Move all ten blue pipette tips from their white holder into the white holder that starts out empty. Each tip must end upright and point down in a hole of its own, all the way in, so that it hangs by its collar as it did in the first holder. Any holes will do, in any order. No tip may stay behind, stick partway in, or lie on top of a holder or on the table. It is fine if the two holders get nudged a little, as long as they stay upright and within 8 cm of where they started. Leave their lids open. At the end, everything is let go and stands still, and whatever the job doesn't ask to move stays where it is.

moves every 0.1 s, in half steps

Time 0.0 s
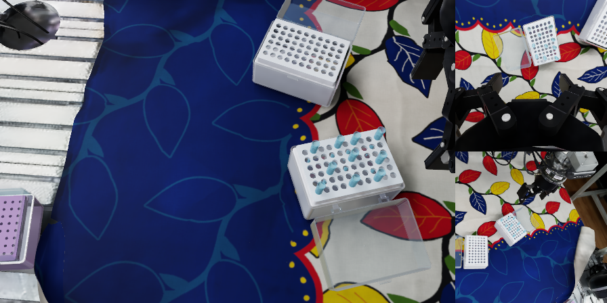C563 R546592304500600499496499400086

R483532518500502500500
R448604558502508501500
R427672594502514501500
R441664589503512499500
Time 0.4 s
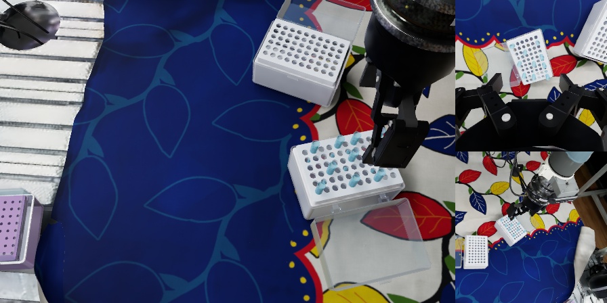C563 R538611315500600500491500400086

R474590549501508498500
R492524514
hold
hold
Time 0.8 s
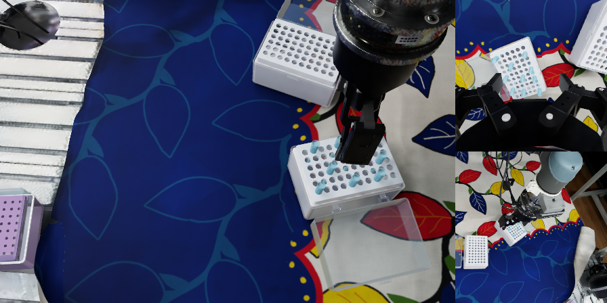C563 R536618319501600500489500401086

hold
hold
R500506500500500500460
R500510500500500500460
R500514500499500502460
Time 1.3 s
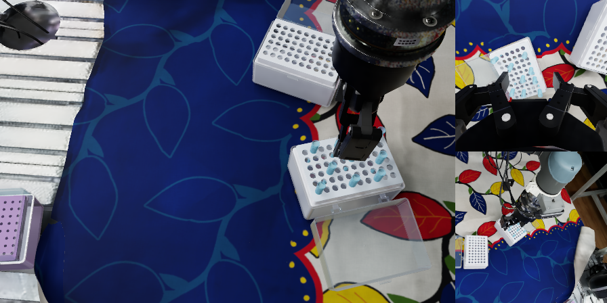C563 R535619319500600500488500401061

R500514500500500500460
R502514501500498500463
R500510500502498501471
R500510500500500500484
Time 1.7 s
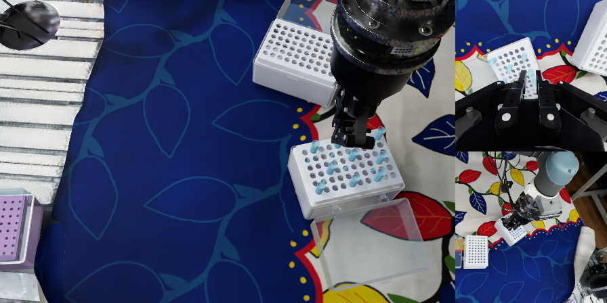C563 R536621319500600500489500401017

R500508500
R500514500
R500524500
R500528500
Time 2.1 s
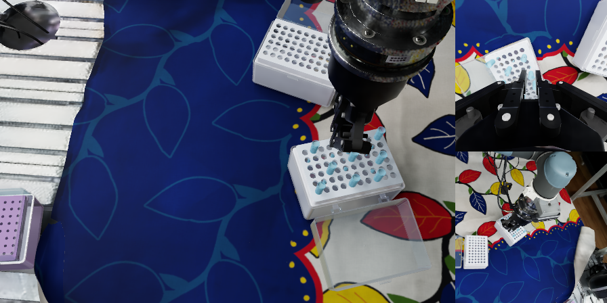C563 R536625319500600500489500401017

R500526500
R502518501
R502514501
R500506500500500500483
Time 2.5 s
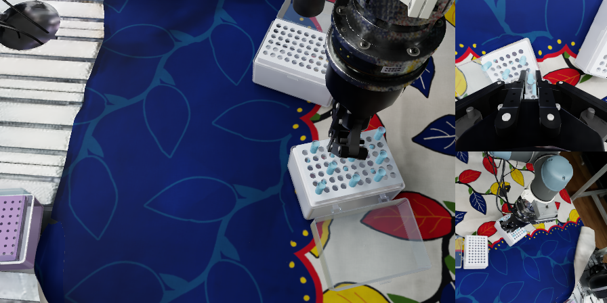C563 R536627319500600500488500401016

R500504500500500500483
R500502500500500500484
R500500500500500500491
R500490500500500500491
R500480500500500500491
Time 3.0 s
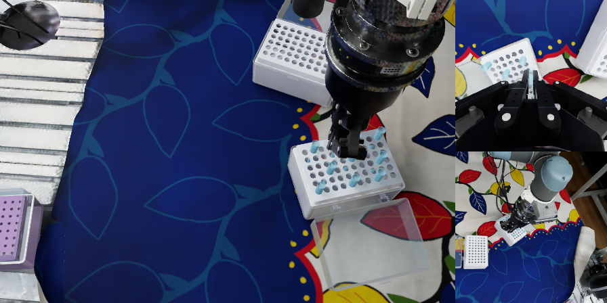C563 R536627319501600500488500401009

R500468500
R500462500
R500462500
R498462499
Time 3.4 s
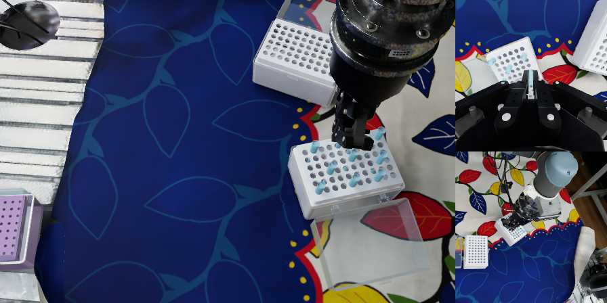C563 R536622319501600500488500401009

R498474499
R500472500
R500470500
R500460500
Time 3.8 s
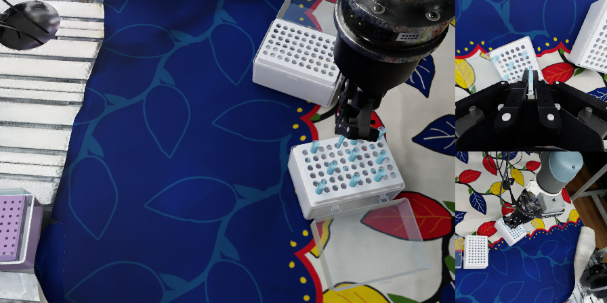C563 R536617319501600500488500401009

R497462501
R500474500
R500486500
R500494500
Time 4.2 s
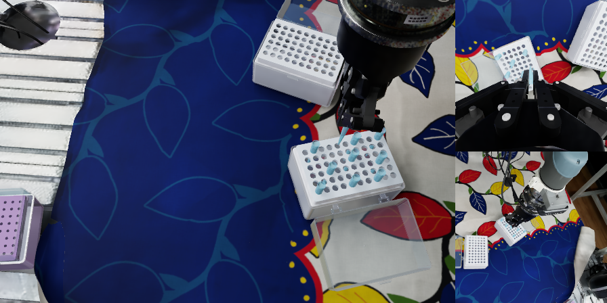C563 R536613319501600500488500401009

R500496500
hold
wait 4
R501498548
R511494658
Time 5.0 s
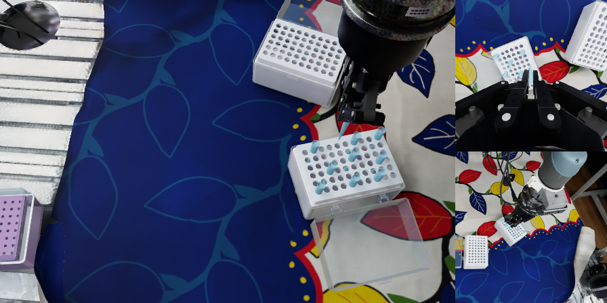C563 R536612324500600500489500401009

R530490757
R540492742
R527498631
R510502537
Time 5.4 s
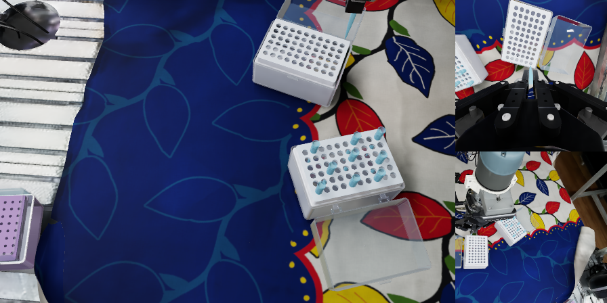C563 R541611358500600500488500401009

hold
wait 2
R499512502
R499520502
R499530502
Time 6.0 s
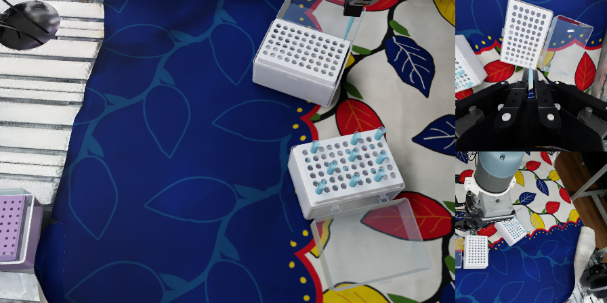C563 R541613358500600500489500401009

R500532500
R500536500
R500534500
R500534500
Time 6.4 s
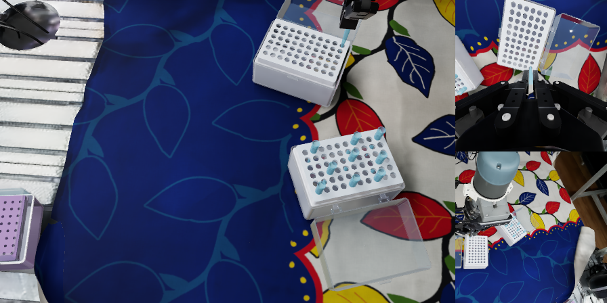C563 R541618358500600500489500401009

R500530500
R500528500
R500524500
R500520500
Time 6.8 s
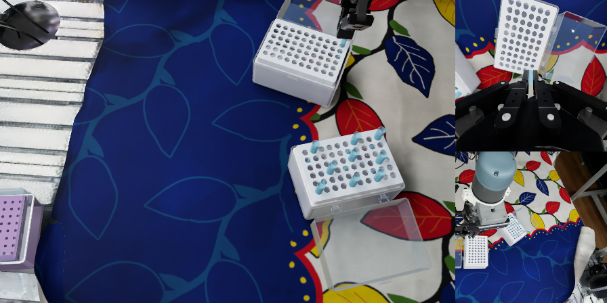C563 R541623358500600500489500401009

R500518500
R500518500
R500516500
R500514500
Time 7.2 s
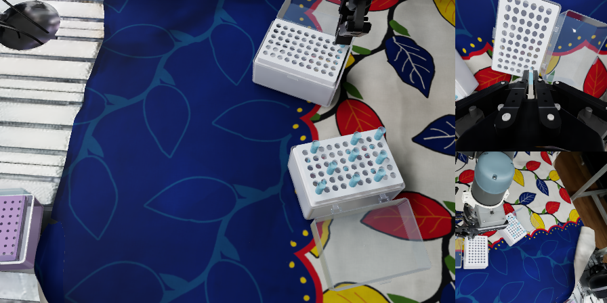C563 R541626358500600500489500401009

R500510500
R500508500500500500514
R500504500500500500508
R500502500500500500508
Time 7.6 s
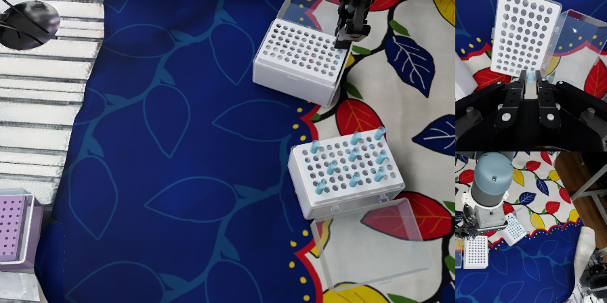C563 R541627358500600500489500401017

hold
R500488500
R500476500
R500466500
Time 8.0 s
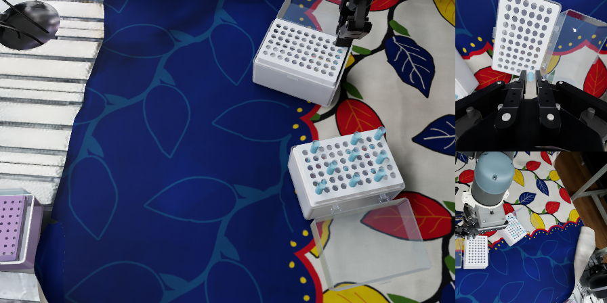C563 R541625358501600500489500401017

R498472499
R498484499
R498492499
R500494500
R500494500
R499496502
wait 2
R477498449500486500500
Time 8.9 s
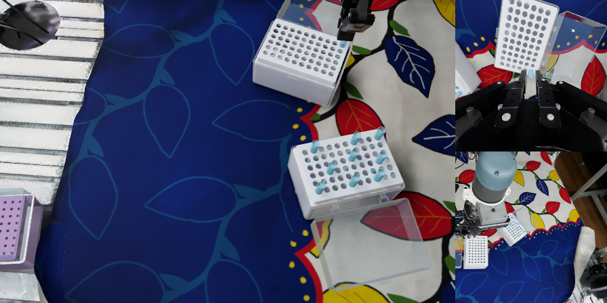C563 R541622358500600500489500401017

R438498337500460500500
R415498232500434500500
R442502299500452500500
R471504360500466500500
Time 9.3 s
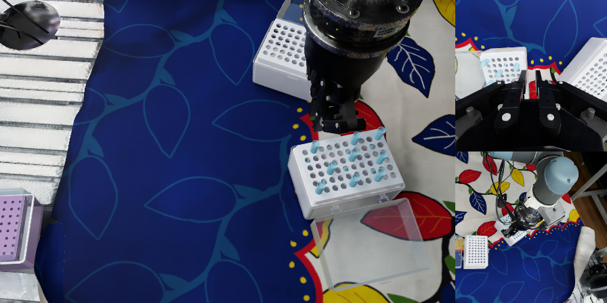C563 R529622323500600500519500402017

R492504448500488500500
R493506458500490500500
R500504500
hold
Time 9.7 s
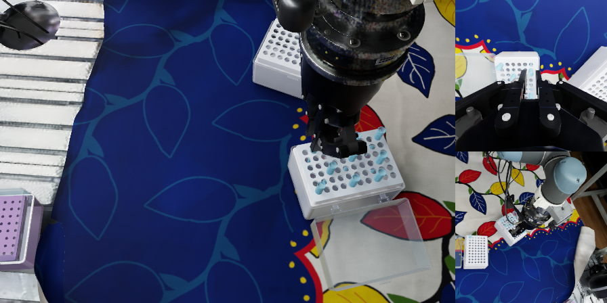C563 R528622317500600500524500403017

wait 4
R502514501
R502524501
R500528500
R500524500
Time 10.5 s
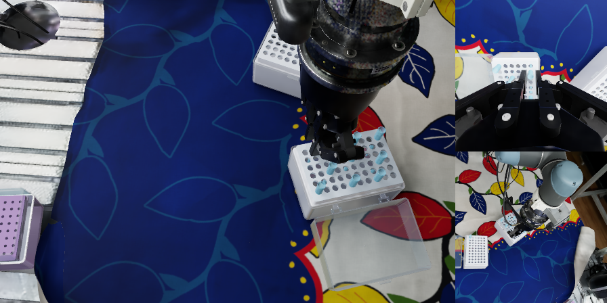C563 R529626317500600500524500403017

R500518500
R500512500
R498506499500500500483
R498504499500500500483
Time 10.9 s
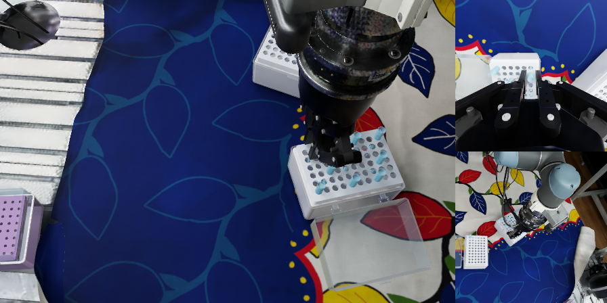C563 R529627317500600500524500403013

R500502500500500500484
R500500500500500500491
R500490500500500500491
R500478500500500500491
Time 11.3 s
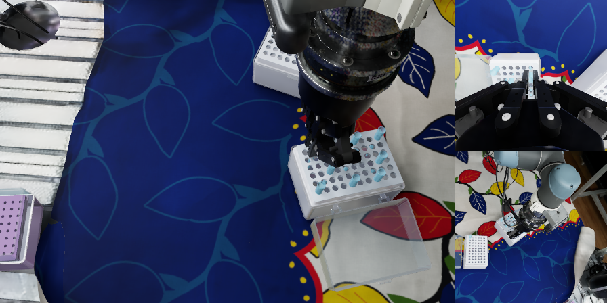C563 R529627317500600500524500403009

R498468499
R498462499
R498462499
R498462499
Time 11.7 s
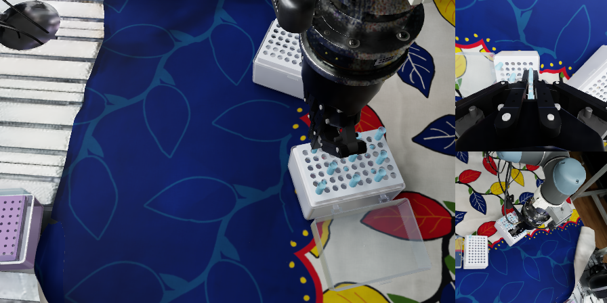C563 R529622317500600500523500403009

R497472501
R498472499
R500468500
R500460500
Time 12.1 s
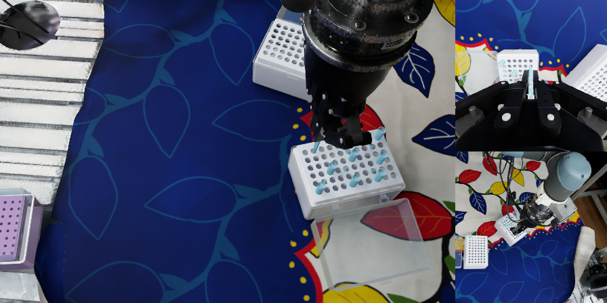C563 R529617317500600500523500403009

R498460499
R497472501
R497484501
R500494500
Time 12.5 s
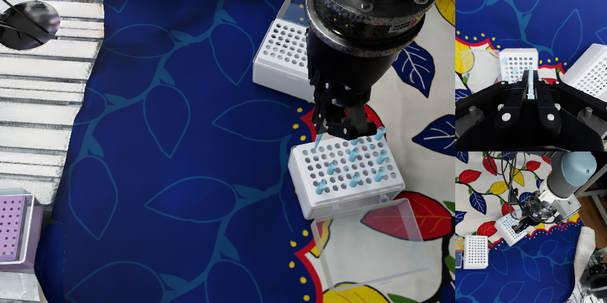C563 R529613317500600500523500403009

R500494500
R500496500
hold
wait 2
R488492548
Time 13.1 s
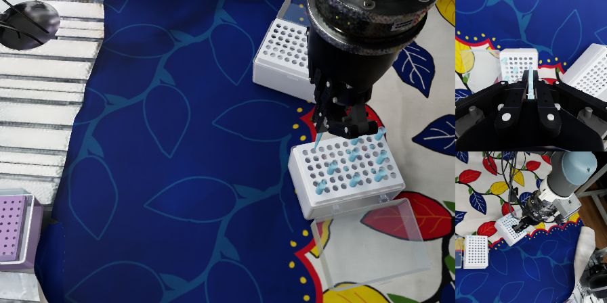C563 R528613317500600500524500403009

R469478658
R466468761
R482476749
R497490637
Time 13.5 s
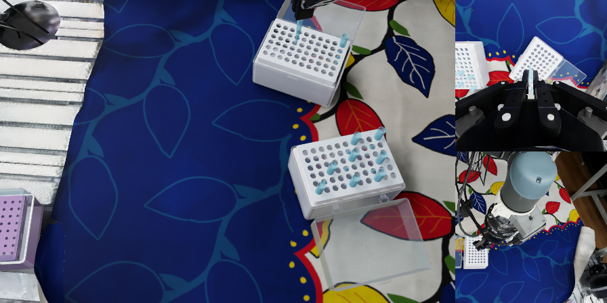C563 R524607355500600500524500403009

R501502537
R500504500
R501504498
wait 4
R498514499
R498526499
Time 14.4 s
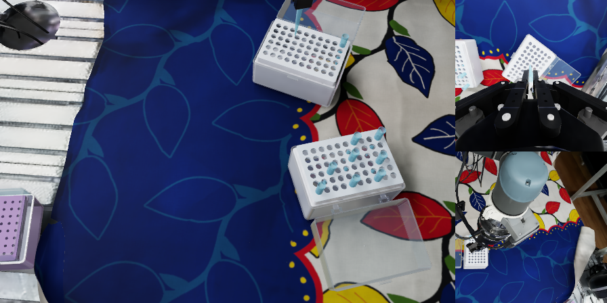C563 R524609357500600500524500403009

R498534499
R498532499
R500532500
R501532498
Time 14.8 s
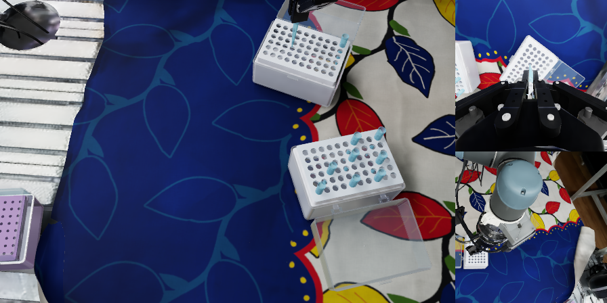C563 R524614357500600500524500403009

R501534498
R501532498
R500532500
R502528501
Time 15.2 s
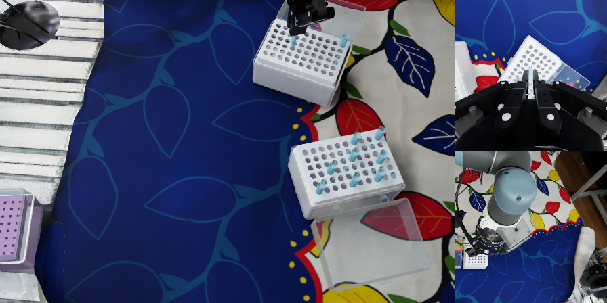C563 R524620357500600500524500403009

R500526500
R503524499
R500520500
R502518501
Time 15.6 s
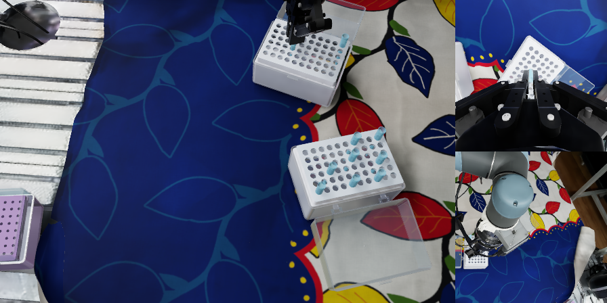C563 R524624357500600500524500403009

R500516500
R503516499
R500512500
R500510500
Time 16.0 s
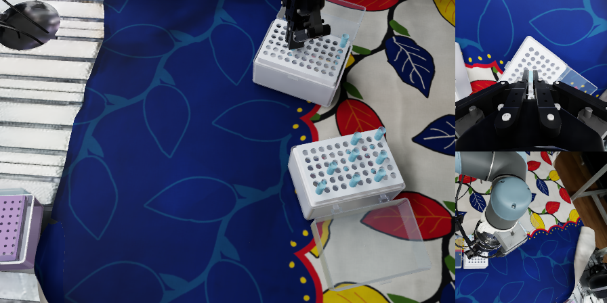C563 R524626357500600500524500403009

R500508500500500500514
R500506500500500500508
R500502500500500500508
hold
